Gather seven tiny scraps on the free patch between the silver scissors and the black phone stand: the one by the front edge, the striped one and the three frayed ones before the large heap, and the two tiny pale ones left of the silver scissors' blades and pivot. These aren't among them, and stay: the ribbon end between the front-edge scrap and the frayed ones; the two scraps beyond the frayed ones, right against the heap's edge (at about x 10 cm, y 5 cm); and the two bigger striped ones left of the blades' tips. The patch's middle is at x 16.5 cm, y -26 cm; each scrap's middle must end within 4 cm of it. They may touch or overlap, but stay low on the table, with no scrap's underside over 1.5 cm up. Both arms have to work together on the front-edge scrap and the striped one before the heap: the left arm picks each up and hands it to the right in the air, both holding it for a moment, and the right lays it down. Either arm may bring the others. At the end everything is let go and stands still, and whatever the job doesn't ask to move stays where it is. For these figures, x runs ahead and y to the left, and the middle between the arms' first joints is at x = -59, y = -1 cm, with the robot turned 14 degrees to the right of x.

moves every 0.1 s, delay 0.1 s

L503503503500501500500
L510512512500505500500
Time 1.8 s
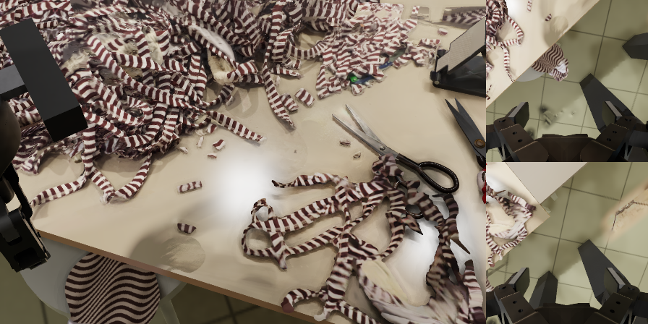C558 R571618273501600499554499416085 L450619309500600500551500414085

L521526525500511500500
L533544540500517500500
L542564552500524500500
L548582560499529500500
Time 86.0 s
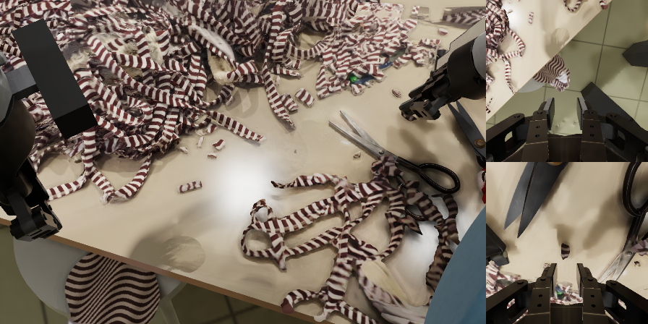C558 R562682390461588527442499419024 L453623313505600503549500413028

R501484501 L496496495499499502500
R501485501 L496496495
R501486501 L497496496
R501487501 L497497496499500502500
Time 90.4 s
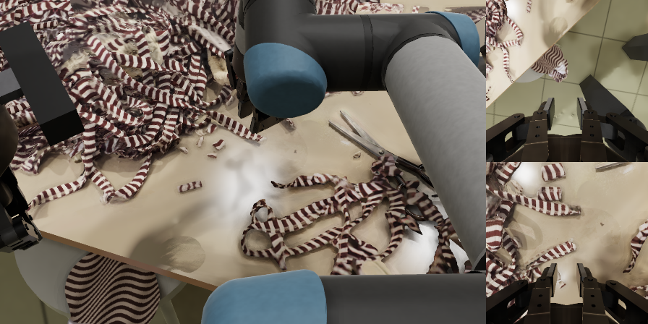C558 R499676376492600501559506420024 L450620309501600501551500414028

R464497485499477493500
R479498491500487496500
R489498495500493498500
R494499497500496499500
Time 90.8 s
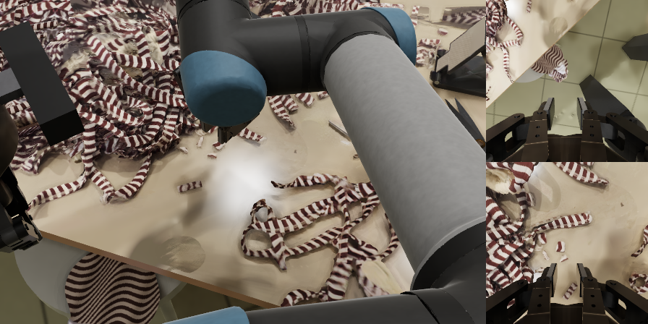C558 R489675372499600500576501435024 L450620309501600501551500414028

R497499498
R498500499
hold
hold
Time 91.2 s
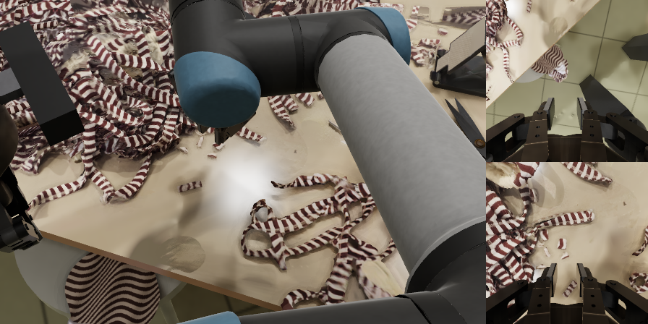C558 R488675372500600500578500437024 L450620309501600501551500414028

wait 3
R499505500
R499511501
R498515501
R498519501
R498521500
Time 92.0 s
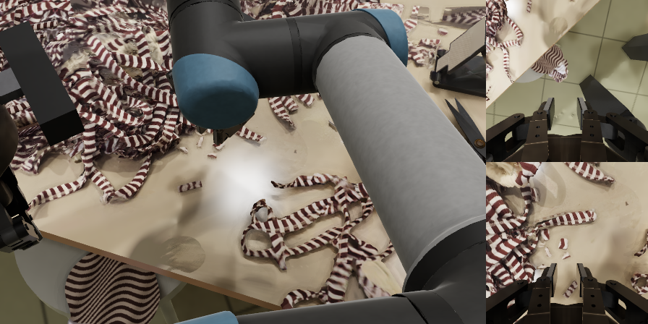C558 R487676372500600500578500438024 L450620309501600501551500414028

R499521500
R499520499
R500520499
R500519498
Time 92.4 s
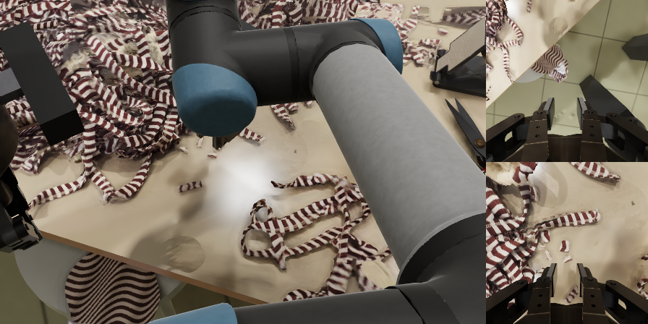C558 R487679372500600500578500438024 L450620309501600501551500414028

R500518498
R500517498
R500515498
R500514498
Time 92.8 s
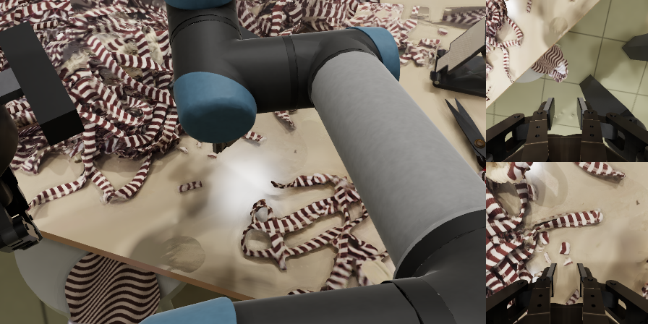C558 R487682372500600500578500438024 L450620309501600501551500414028

R500514498
R500513498
R500513498
R500512498
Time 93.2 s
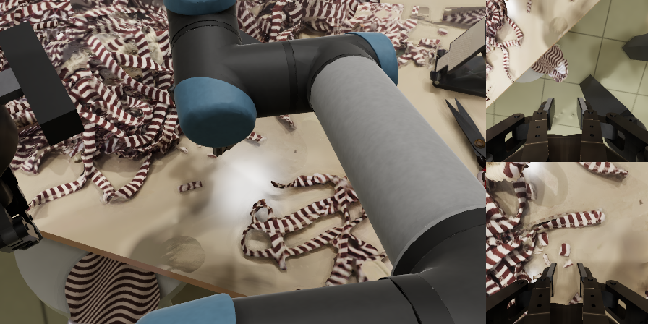C558 R487684372500600500578501438024 L450620309501600501551500414028

R500512498
R500511498
R500511498
R500510498
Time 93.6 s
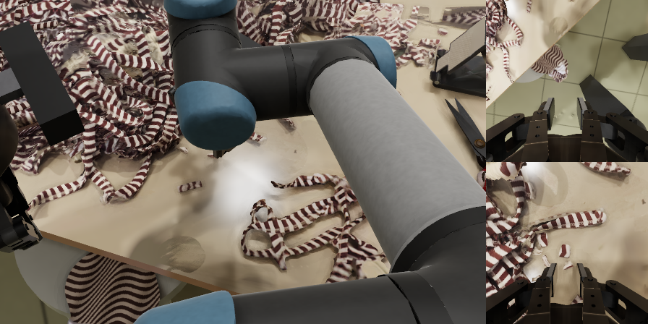C558 R487685372500600500578501438024 L450620309501600501551500414028

R500510498
R500510498
R500510498
R500510498
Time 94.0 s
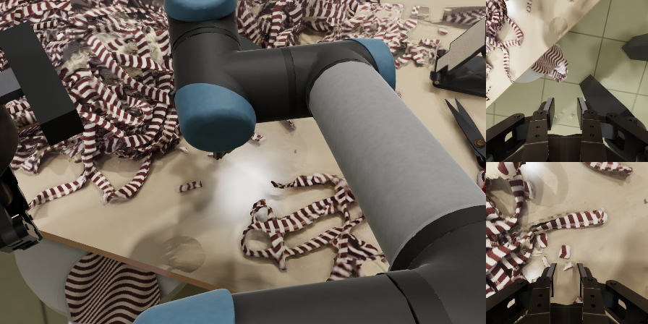C558 R487686372500600500578501438024 L450620309501600501551500414028

R500510498
R500509498
R500509497
R500509497
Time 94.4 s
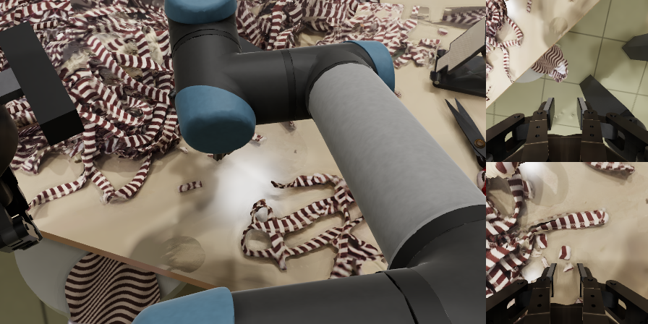C558 R487687372500600500578501438024 L450620309501600501551500414028

R500508497
R501508498
R501507498
R501507498
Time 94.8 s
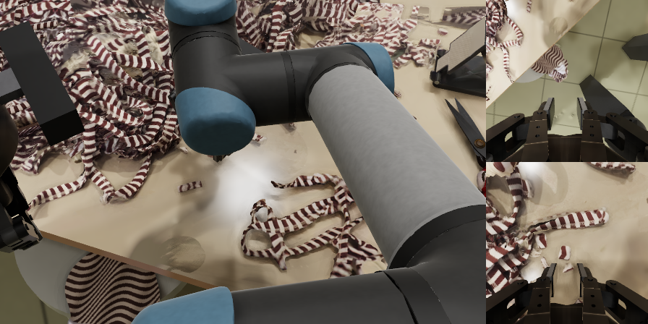C558 R487688372500600500578500438024 L450620309501600501551500414028

R501506498
R500505499
R500503499
hold
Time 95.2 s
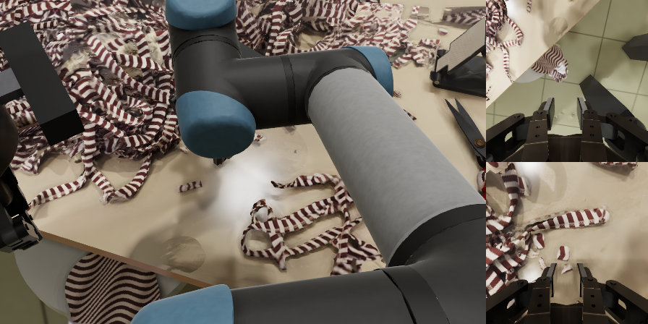C558 R487689372500600500578500438024 L450620309501600501551500414028

hold
hold
hold
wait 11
R500498501500500500479
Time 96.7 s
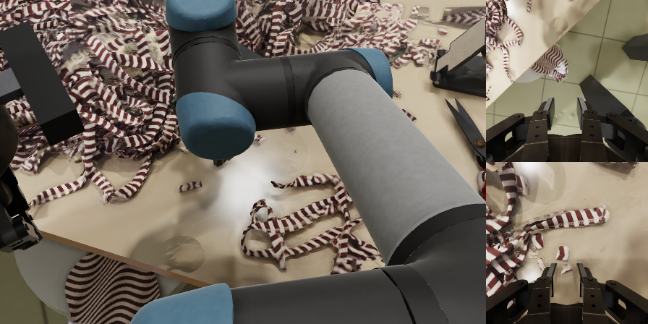C558 R487690372500600499578500437024 L450620309501600501551500414028

R500499501500500500479
R500499501500500500479
hold
R500500500500500500490
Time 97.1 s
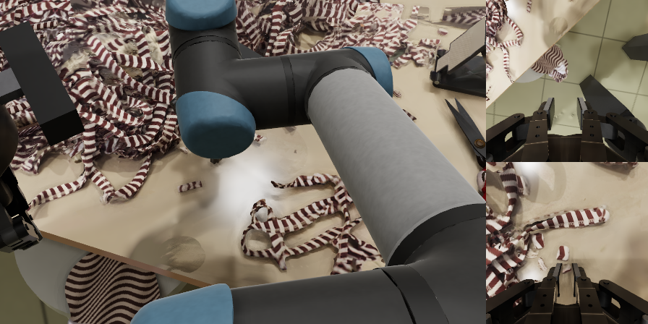C558 R487689372500600499578500437011 L450620309501600501551500414028

R500500500500500500493
R500500500500500500493
R500500500500500500493
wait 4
R500494500
R500488500
R506465499
R512443499
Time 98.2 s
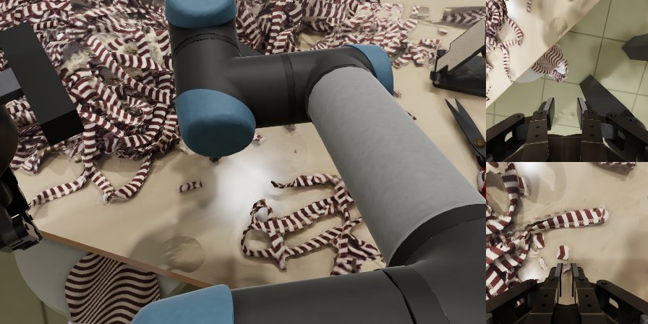C558 R487688372500600499578500437010 L450620309501600501551500414028

R512448499
R510460499
R506476499
R504488500
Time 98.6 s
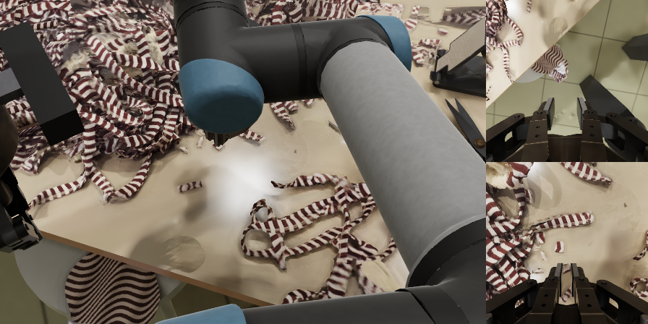C558 R489677372500600499578500437010 L450620309501600501551500414028

R502494500
R501497500
hold
hold
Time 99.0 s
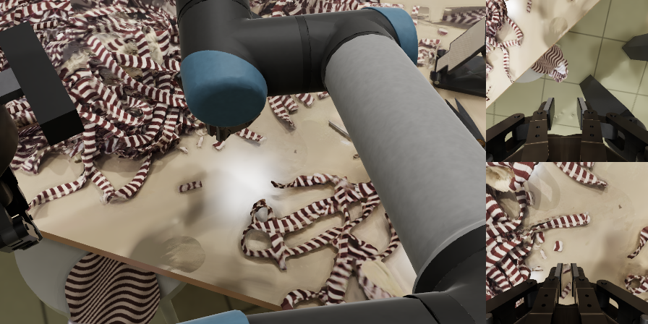C558 R490675371500600499578500437010 L450620309501600501551500414028

hold
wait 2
R503501503500502500491
R513501509500508500491
R528502518500516500491
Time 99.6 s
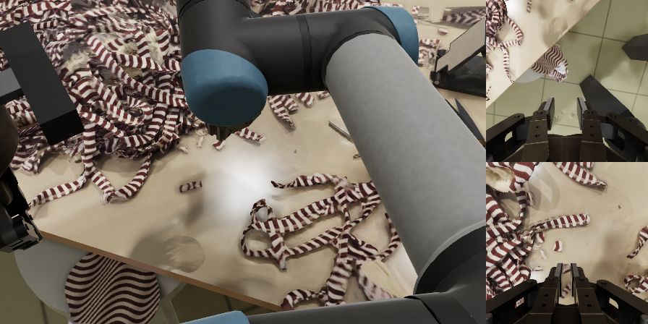C558 R490674372500600500578500437009 L450620309501600501551500414028

R546504528500526500491
R565506537500535500491
R582507544500544500491
R597508547499551500491
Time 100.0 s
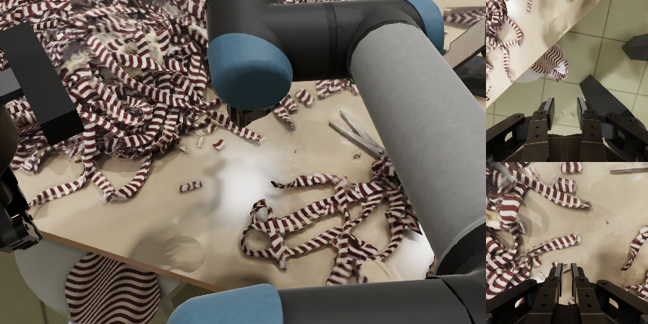C558 R499674378500600500565500424009 L450620309501600501551500414028

R609509547499556500491
R618510545499559500491
R622511540499560500491
R622512535499558500491
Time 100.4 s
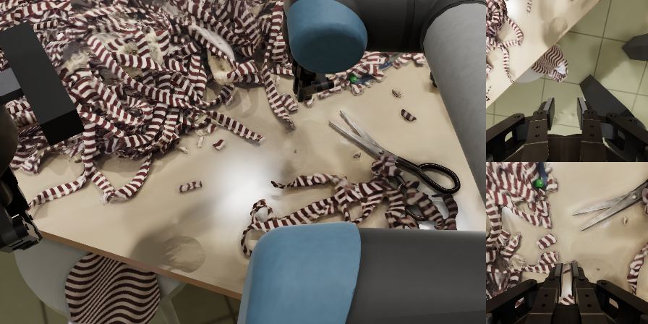C558 R524675390500600500526501403009 L450620309501600501551500414028

R616512528499555500491
R604511521499549500491
R588511514499541500491
R565509509499530500491
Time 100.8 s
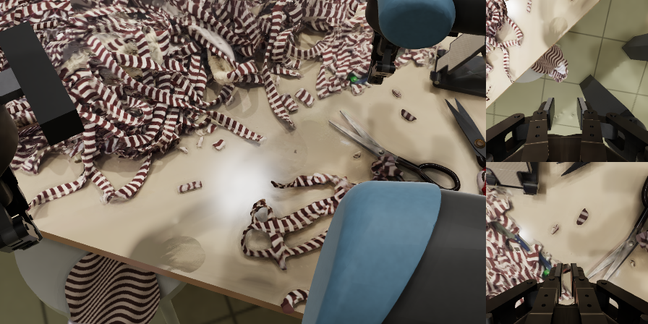C558 R551676399500600500480500402009 L450620309501600501551500414028

R543508505499519500491
R525507502499511500491
R513506500499506500491
R506506500500503500491
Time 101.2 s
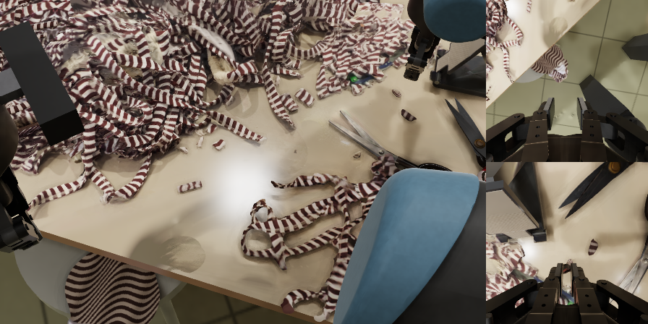C558 R564677401500600500461500408009 L450620309501600501551500414028

R503505499
R501505499
R500505499
R500505499
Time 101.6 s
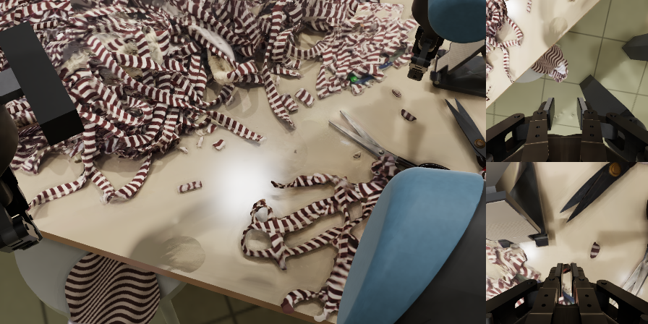C558 R565677401500600501460501408009 L450620309501600501551500414028

R499504499
R499503499
hold
hold
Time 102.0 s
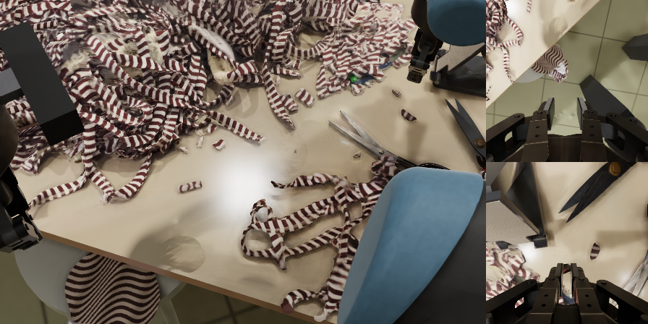C558 R565679401500600500459500409009 L450620309501600501551500414028

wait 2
R500505500
R500511500
R500516500
R500518501
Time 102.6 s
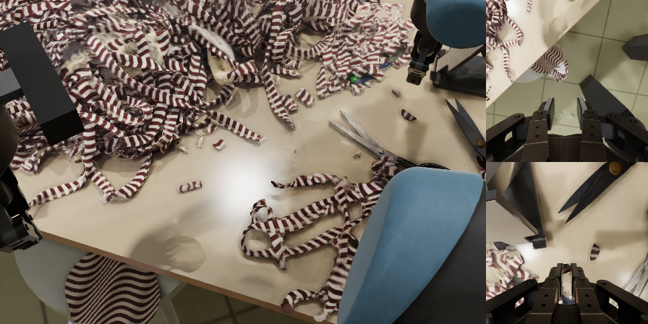C558 R565680401500600500459500409009 L450620309501600501551500414028

R500521501
R500522501
R500519500
R500515500
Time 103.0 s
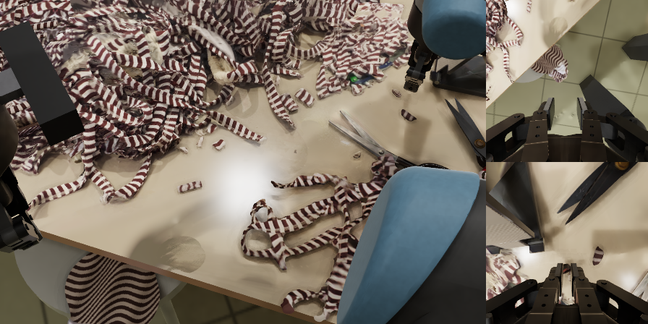C558 R565685401500600500459500409009 L450620309501600501551500414028

R500511500
R500507500
R500504500500500500515
R500502500500500500515
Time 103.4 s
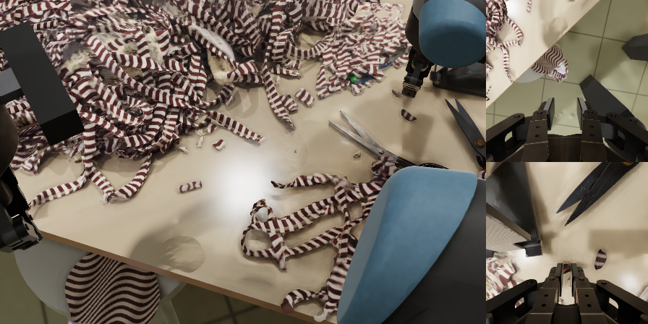C558 R565688401500600500459500409009 L450620309501600501551500414028

R500501500500500500515
R500501500500500500515
R500500500500500500509
hold
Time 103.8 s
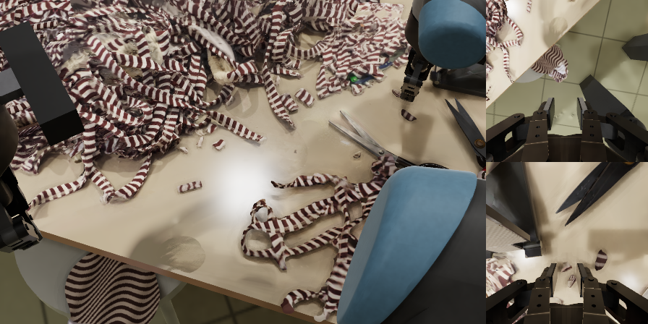C558 R565688401500600500459500409024 L450620309501600501551500414028

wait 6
R500494500
R500488500
R500466500
R500445501
R500448501
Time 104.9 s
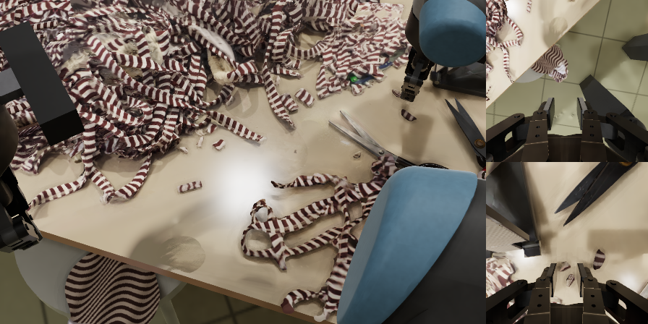C558 R565686401500600500459500409024 L450620309501600501551500414028

R500458502
R500472502
R500482502
R500488502
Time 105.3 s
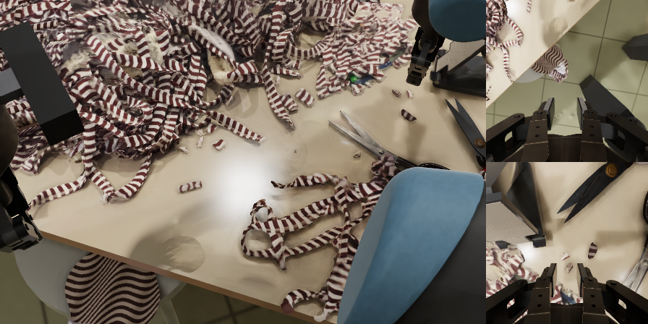C558 R565677401500600499459499409024 L450620309501600501551500414028

R500490502
R500492502
R500495501
R500497501
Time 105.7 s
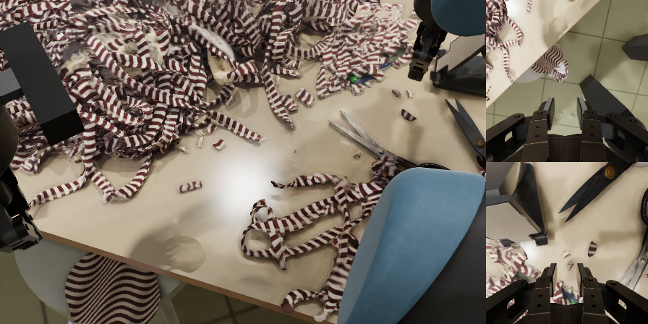C558 R565675401500600500459500409024 L450620309501600501551500414028

hold
hold
R500502500
R500502499
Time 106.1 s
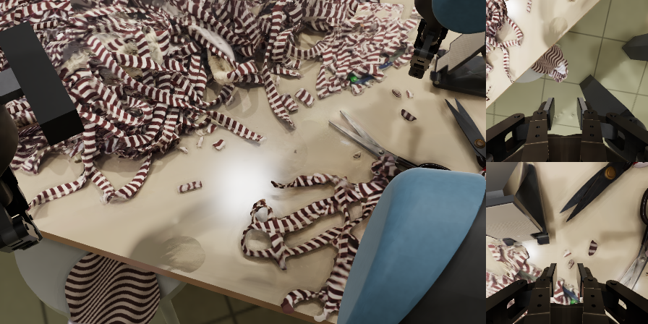C558 R565674401500600500459500409024 L450620309501600501551500414028

R500502499
R500502499
R500502499
R500502499
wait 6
R498500500
R494500500500502500500
R486500500500505500500
R476499500500509500500
R466499499500513500500
R456499498500517500500
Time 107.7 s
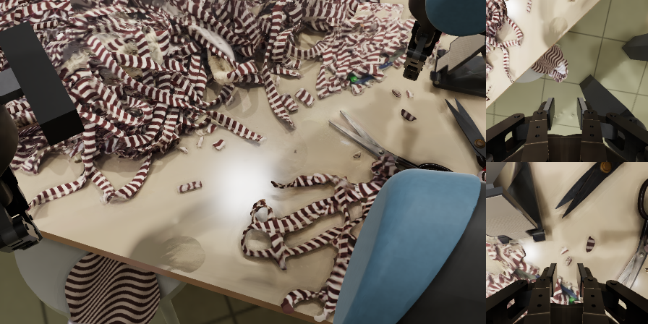C558 R562675401500600500456500410024 L450620309501600501551500414028

R447499497500521500500
R439500495500524500500
R433500493500527500500
R427500491500529500500
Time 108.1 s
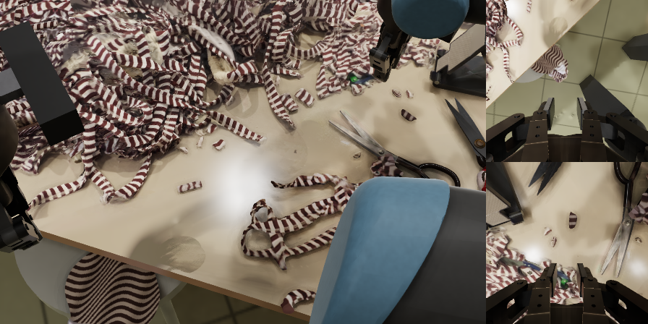C558 R550674400500600500442500418024 L450620309501600501551500414028

R423500488500531500500
R420500486500533500500
R418500483500534500500
R417500481500535500500
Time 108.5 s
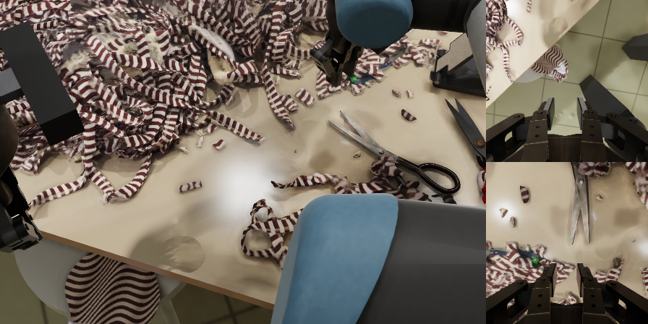C558 R533675397500600500424500436024 L450620309501600501551500414028

R418500478500535500500
R419500477500534500500
R422500475500533500500
R425500474500532500500
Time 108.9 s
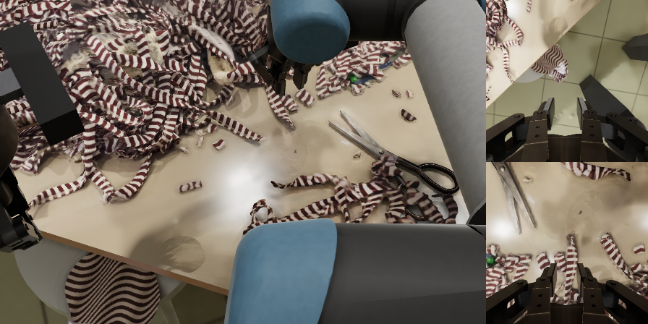C558 R513675391500600500408500460024 L450620309501600501551500414028

R430500474500530500500
R435500474500528500500
R442500475500526500500
R449500477500523500500
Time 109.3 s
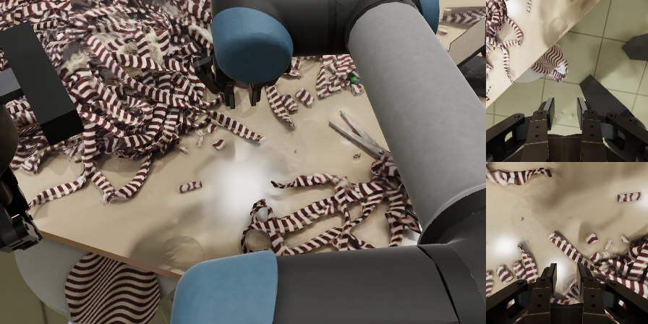C558 R496675385500600500401500485024 L450620309501600501551500414028

R457500480500520500500
R466500484500516500500
R475500488500511500500
R484500492500507500500
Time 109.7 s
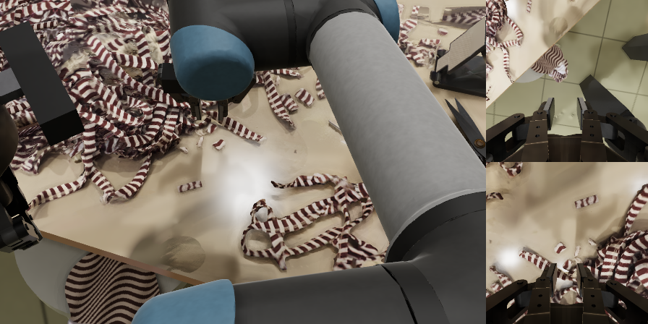C558 R486675379500600500400500502024 L450620309501600501551500414028

R491500495500504500500
R495499497
R497499499
R498499500
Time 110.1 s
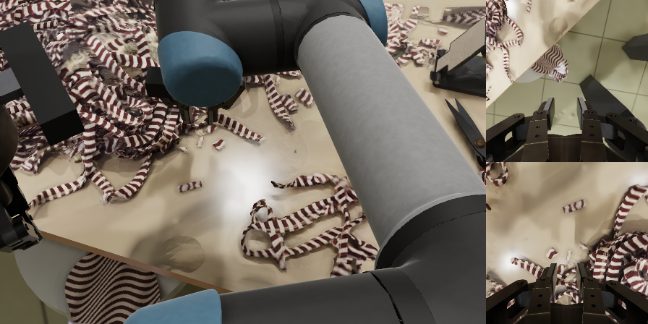C558 R483675378500600500400500506024 L450620309501600501551500414028

hold
hold
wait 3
R500501500500501500493
R500502500500502500493
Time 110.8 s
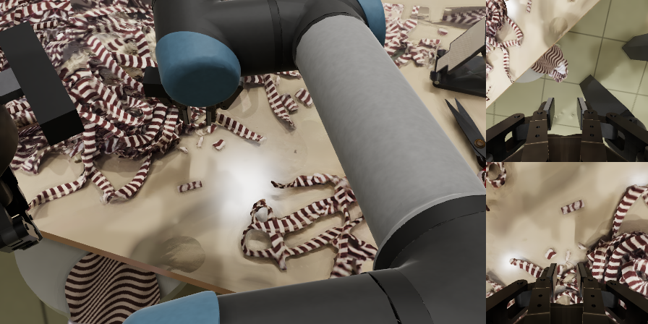C558 R482675378500600500400500507024 L450620309501600501551500414028

R500503499500502500493
R500504499500503500490
R500505499500503500500
R500506498500503500500
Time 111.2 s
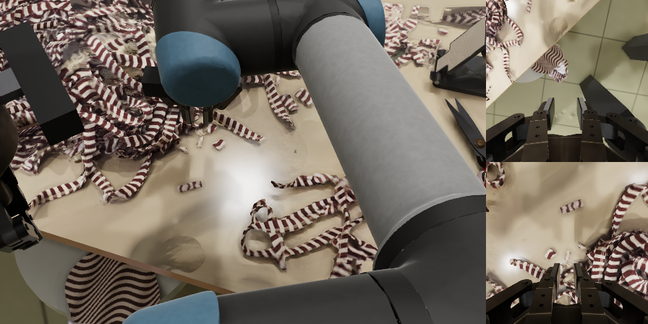C558 R482675378500600500400500509017 L450620309501600501551500414028

R500507498500503500500
R500507498500503500500
R500507498500504500500
R500507498499504500500
